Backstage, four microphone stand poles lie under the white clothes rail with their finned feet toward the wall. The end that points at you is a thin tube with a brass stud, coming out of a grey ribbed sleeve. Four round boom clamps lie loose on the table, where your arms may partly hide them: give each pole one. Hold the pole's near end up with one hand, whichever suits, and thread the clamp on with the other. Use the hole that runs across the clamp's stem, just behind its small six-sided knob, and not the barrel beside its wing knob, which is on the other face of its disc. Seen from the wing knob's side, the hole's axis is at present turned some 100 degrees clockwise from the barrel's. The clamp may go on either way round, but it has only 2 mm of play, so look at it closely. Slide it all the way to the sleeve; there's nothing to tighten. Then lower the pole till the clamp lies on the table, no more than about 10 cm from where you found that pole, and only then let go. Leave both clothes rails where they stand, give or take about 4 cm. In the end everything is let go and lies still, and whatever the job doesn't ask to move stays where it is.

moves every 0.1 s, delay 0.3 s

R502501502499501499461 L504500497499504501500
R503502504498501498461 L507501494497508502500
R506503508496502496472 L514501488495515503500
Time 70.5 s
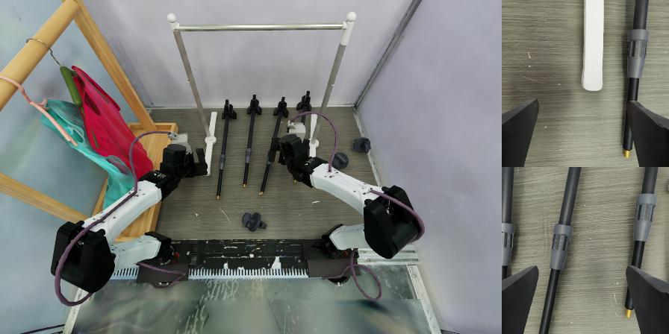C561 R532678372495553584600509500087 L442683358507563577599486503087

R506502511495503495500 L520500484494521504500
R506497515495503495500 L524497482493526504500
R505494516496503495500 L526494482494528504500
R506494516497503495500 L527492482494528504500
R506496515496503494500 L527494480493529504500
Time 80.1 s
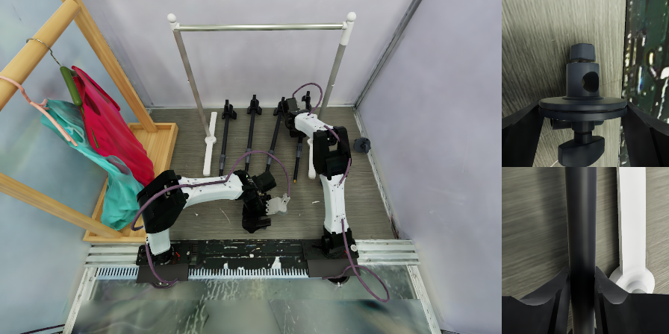C561 R560706416540576552592465480020 L502704305531590470495470405074

R500490498494500502490 L503481503509501493490
R499486497492500502490 L505477505515502488490
R498482497490499502490 L510475509519503483490
R498478497490499502490 L518472515522503478490
R499475497490499502490 L528474523524503475490
R500474497491499502490 L533477527525504475490
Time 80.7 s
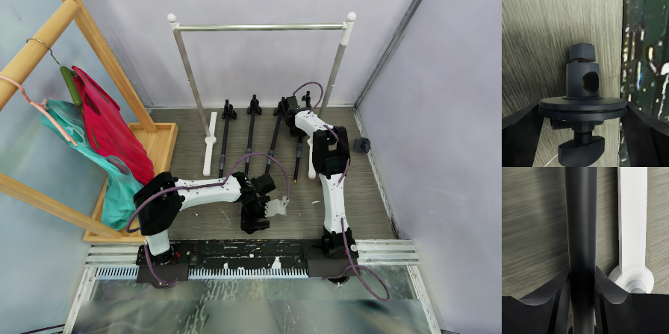C561 R560705415539579547592466481020 L500702304531592475493477403074

R500476497493499501490 L538478530526504475490
R500478496494499501490 L542477532526504474490
R499482496496499500490 L545474535527504473490
R499483496 L548472537527504472490
R499485495 L551469540528505471490
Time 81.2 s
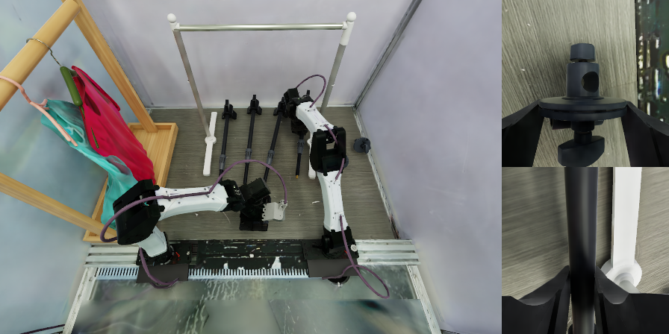C561 R560701416537585538593466484020 L505700309546589494486501401074

R499485497 L553467541528505471490
R499485497 L554468541528505471490
R499485497 L553471541528504472490
R499486498 L551474541528503473490
R500487500 L548472540527503473490
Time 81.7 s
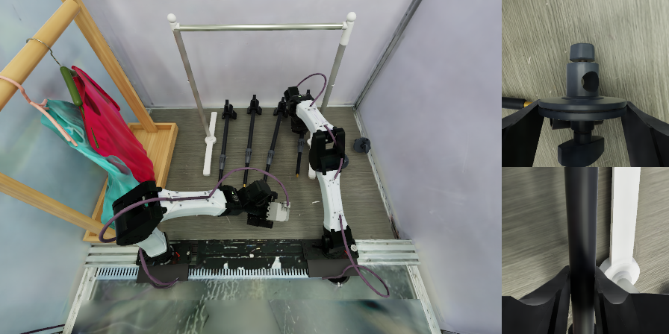C561 R560701416537585537593467485020 L516698319563576512483529406074

R500489502 L540468534523502476490
R500492503 L537463532522502476490
R500493504503499499490 L534461529521501476490
R500493504503499499490 L532462529520501477490
R500493504503499499490 L525466525517500480490
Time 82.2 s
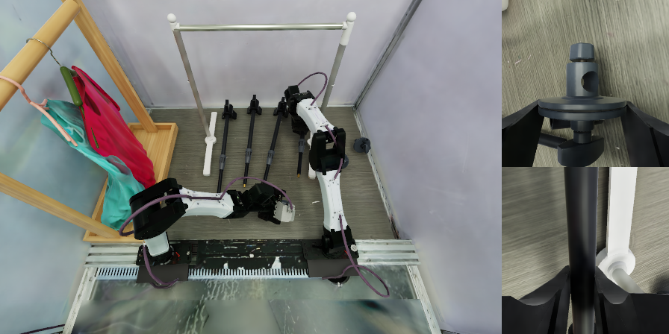C561 R560699414536587534593466487020 L527700327575562523484551415074

R500494504503499499490 L521466524515500481490
R500494504503499499490 L518464523515499482490
R500494504503500499490 L517464523514499482490
R500494504503500499490 L516466523514499483490
R500494504503500499490 L515467522513499483490
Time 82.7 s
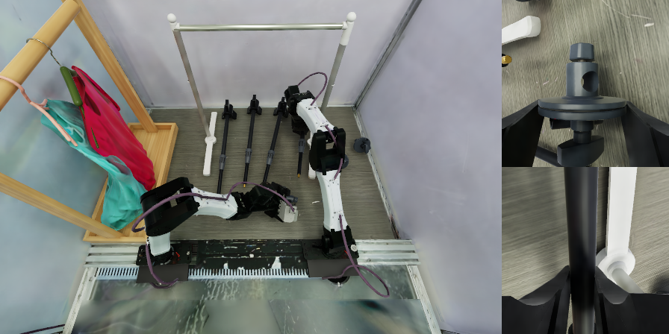C561 R560699414536587534593466487020 L534698331582550527488562423074

R500494504 L514467522513499483490
R500495504 L512466521512498484490
R500495504 L510465519511498485490
R500495504 L508466516509498486490
R500495504 L507467515508498487490
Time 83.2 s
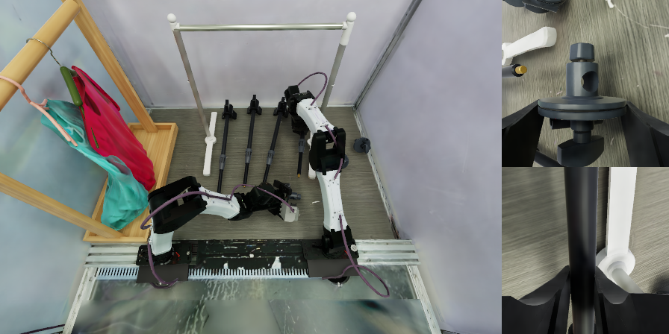C561 R560699414537587534593466487020 L537698334586542530491569428074

R500495504 L506469514507498488490
R500495503 L505471514507498489490
R500496503 L505473513506498490490
R500497503 L505476509505499491490
R501499502 L505480505504499492490
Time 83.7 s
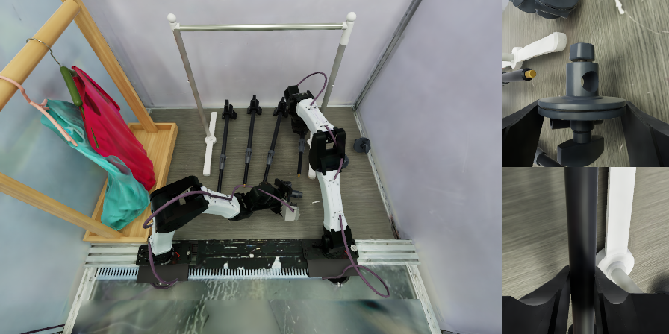C561 R560698414537586535593465487020 L538696336587538531494571430074

L505484502503500494490
R502501501 L503488501502500496490
R501501501 L502493499
R501502501 L501496499
R501501501 L500497499
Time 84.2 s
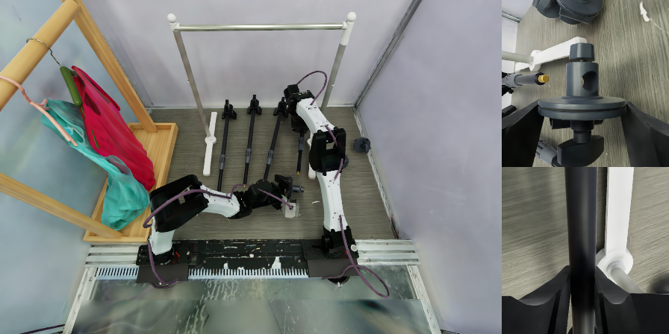C561 R560697414537586536593466487020 L539691338589530534500575433074

L500498499
R501501501 L500498499
L500498499
L500498499
L500498499
hold
L500498499
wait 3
L500502499
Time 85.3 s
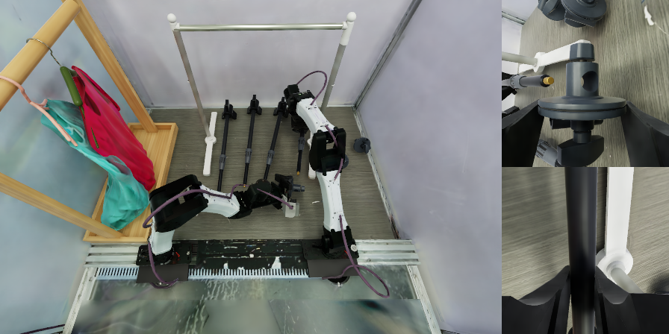C561 R560697414537586536593466487020 L539690338589529534501575434074

L500503499
R501502500 L500502500
R501503499
R501503499
R501503499
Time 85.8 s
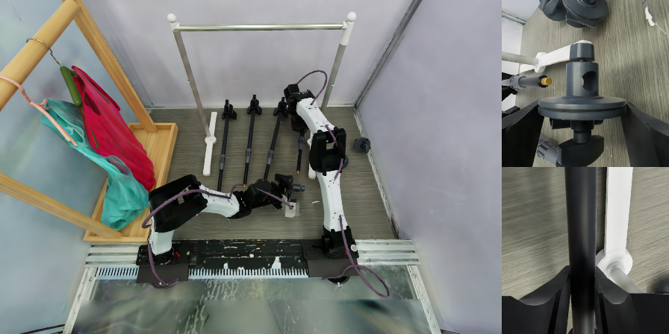C561 R560697415537585537593466486020 L539690338589530534500575434074

R501503499
R501503499
R501503499 L501497501
R501503499 L501495502499500500490
R501503499 L502492507
R501503499 L504488512498500500490
R501503499 L506487517
R501503499 L506487520
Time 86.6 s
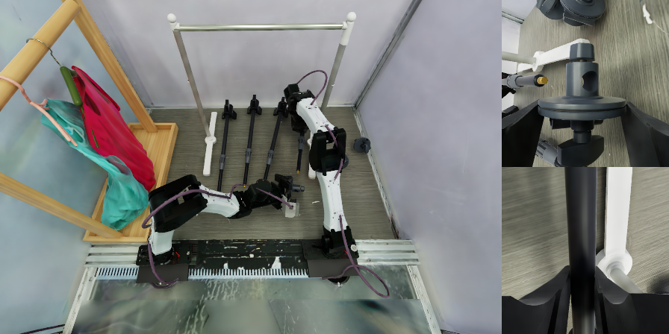C561 R560697415537585537593466486020 L539691338589532534499574433074

R501503499 L505491517
R501503499 L505496509
R501503499 L506499507
R500503499 L506500507
R500503499 L507501510
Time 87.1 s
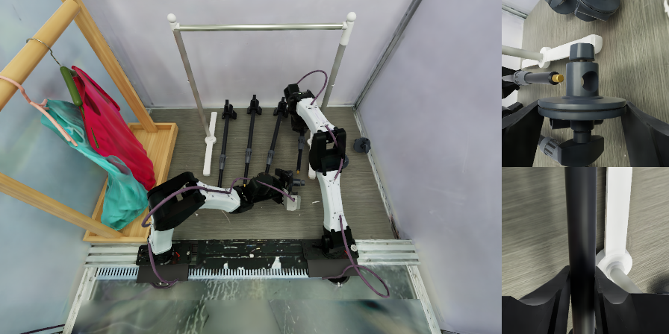C561 R560697415537585537593466486020 L539688344588531536501574433074

R500502499 L506503512
R500502499 L505506510
R500502499 L504509506
R500502499 L504513503
R501502499 L504513502498502501490
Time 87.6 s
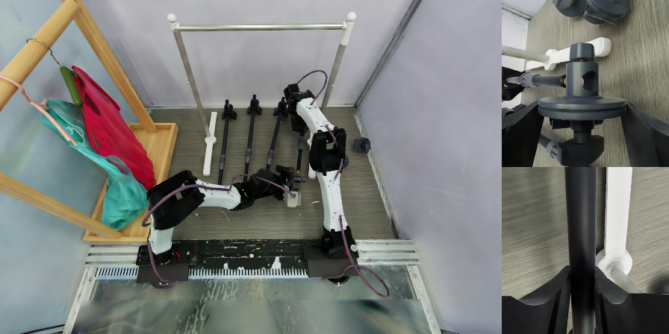C561 R560697415537585537593466486020 L540685346589529536503574433074

R500502499 L504513502
R500502499 L504512502
R500502499 L503510502
R500502499 L502504502
R500502499 L502498501
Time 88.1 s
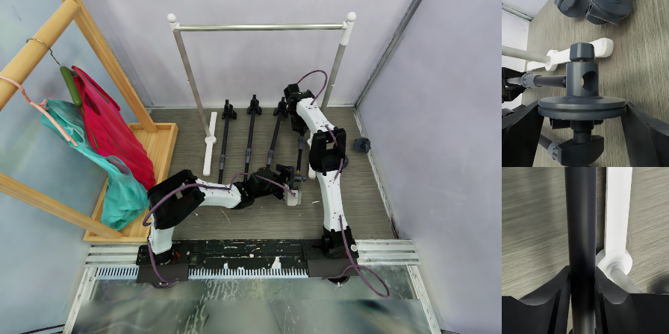C561 R560697415537585537593466486020 L540688347589531534501573432074

R500502499 L502495501
R500502499 L501497500
R500502499 L500498500
R500502499
R500502499
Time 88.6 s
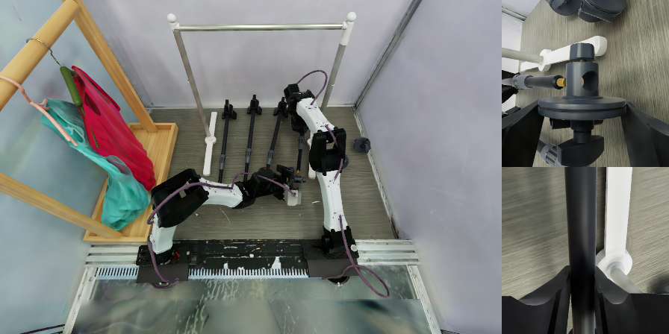C561 R560697415537585537593466486020 L541688347589531534500573432074

R500502499
R500502499
R500502499
R500502499
R500502499
R500501499
R500502499
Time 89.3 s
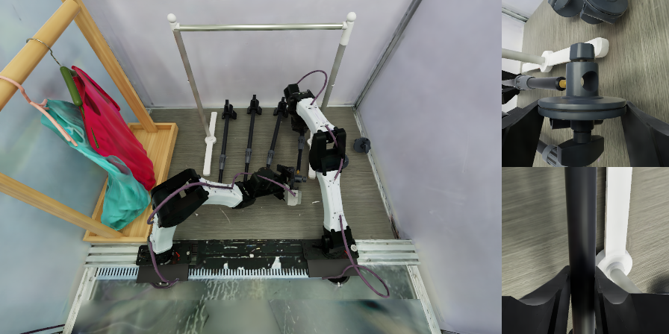C561 R560697415537585537593466486020 L541688347589530534501573432074

R500501499
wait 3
L499500502
L498499503
L499499505
L499500507
L500500506
L502500504
L503500502
L504499501
L504499501
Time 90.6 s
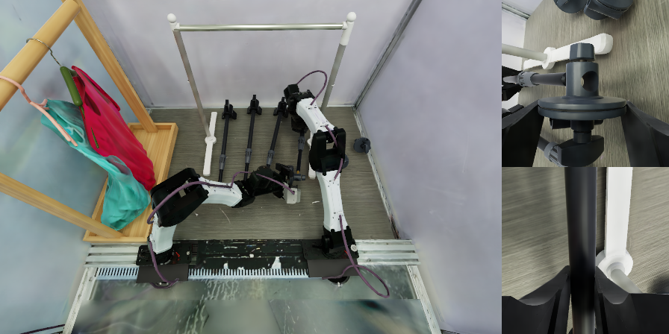C561 R560697415537585537593466486020 L540688349589530535502573432074

L504499501
L503500502
L502503504
L500505505
L500506505
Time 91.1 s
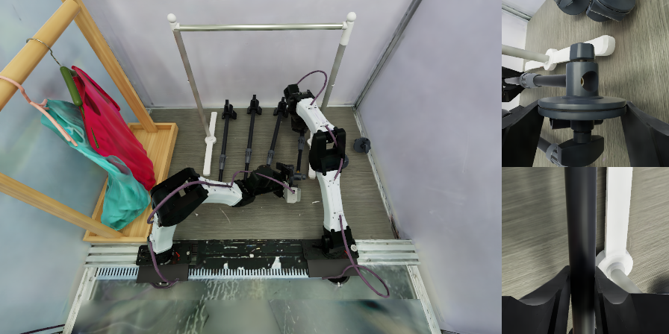C561 R560697415537585537593466486020 L541686349589529534502574432074

L500504506500501502490
L502503507
L501502507
L500501510502499501490
L499500514503498500490
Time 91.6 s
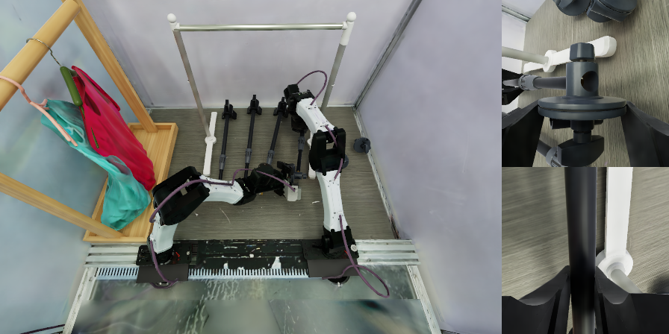C561 R560697415537585537593466486020 L542687351590530532500573431074

L498499514503498500490
L498499513503497500490
R499498499 L496497513503496500490
R498498499 L496496513503496500490
R498498499 L496496513503495500490
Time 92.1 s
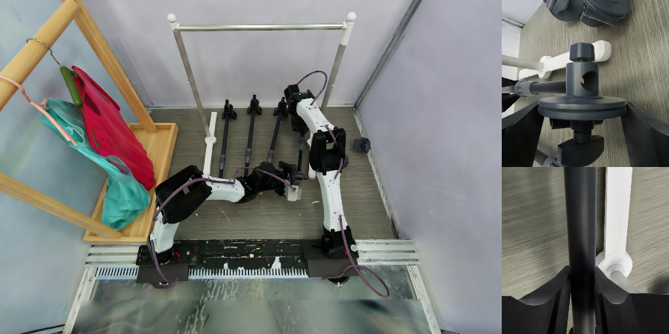C561 R560698415537585536593465486020 L543689351591531528497572431074

R499498499 L496496513503495500490
R499498499 L496496512503495500490
R499498499 L496496512502495500490
R499498499 L496497512502495500490
R499498499 L496497511502496499490
R498498498 L496497511502495499490
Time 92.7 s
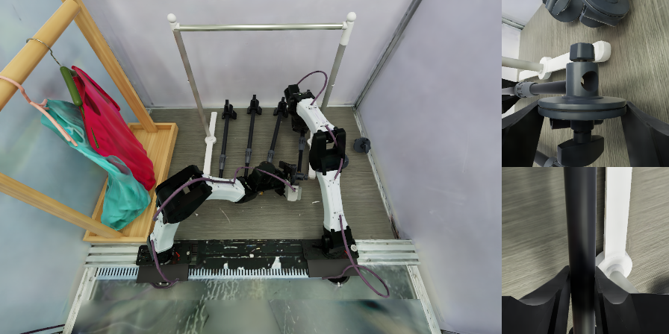C561 R561698415537585537593465486020 L543689351591531528496573431074

R498498498 L495497511502495499490
R499498498 L494496507502495499490
R499498498 L494496503502495499490
R499499498 L493496497502496499490
R499499498 L492496492502496499490
R499499498 L491496489502495499490
R499499498 L493495487501497499490
R499499498 L497491480
R501498498 L500489475500503498490
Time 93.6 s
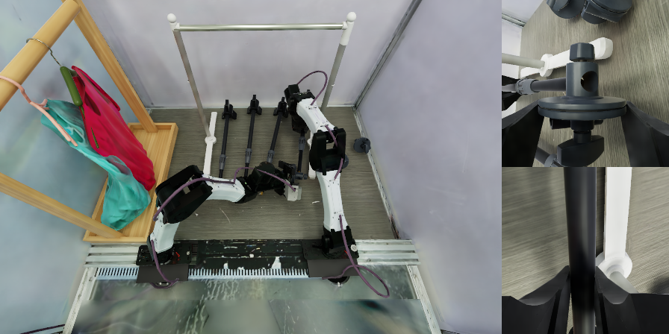C561 R560698415537585537593466486020 L541690353589532534499574433074

R501498499 L500488471500504498490
R501498499 L500487469499505498490
R502498499 L500486468499505497490
R502498500 L501486471499505497490
R502498500 L502487474499505497490
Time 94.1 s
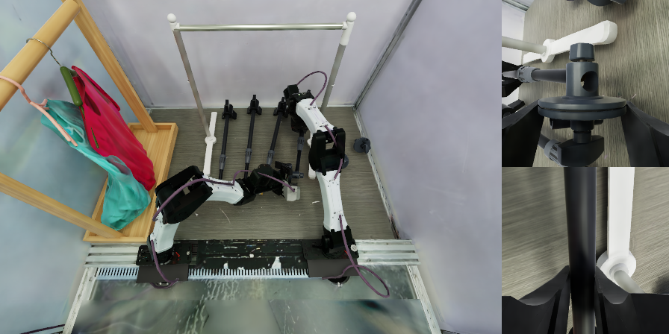C561 R560698415537585537593466484020 L539691352587532537501575434074

R501498500 L502488477499505497490
L503488477499505497490
L503489477499506497490
L503489477499506497490
L503489480499505498490
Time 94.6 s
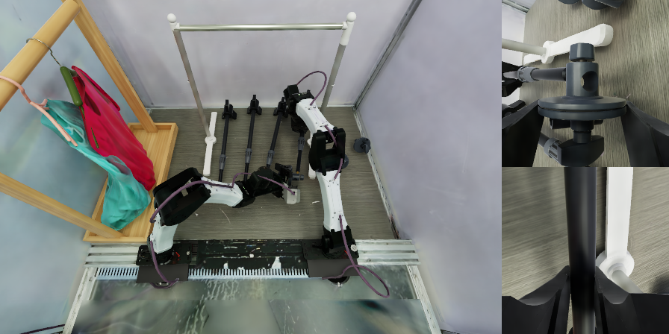C561 R560698415538585537593465485020 L539690350587532537501575434074

L506491483499505498490
L505496488498504498490
L502502494498502500490
L500506498
L500505499
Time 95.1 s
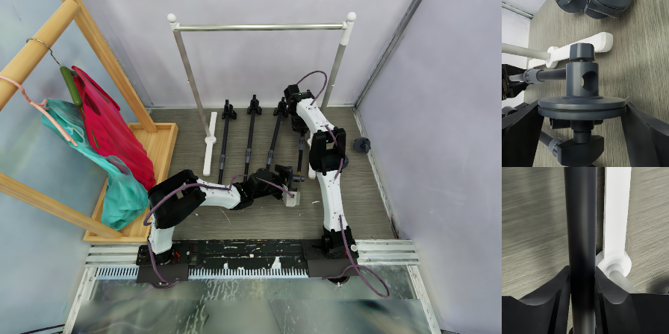C561 R561697415538585537593465486020 L540686346589529536501576435074

L500505500
L500505500
L499504500
L499504500
L499504501
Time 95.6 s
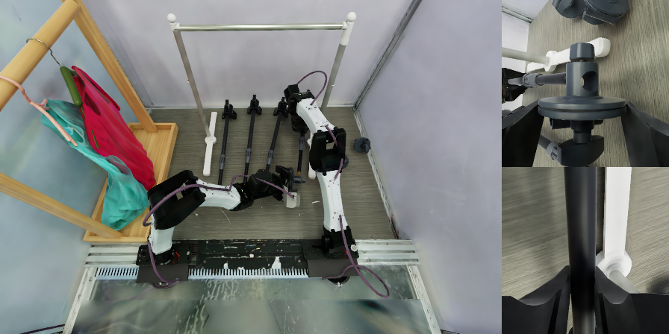C561 R560697415537585537593465486020 L540686345589529534501575434074

L499504500
L499504500
L500504500
L499504500
L500503500
L500502500
L500502501
hold
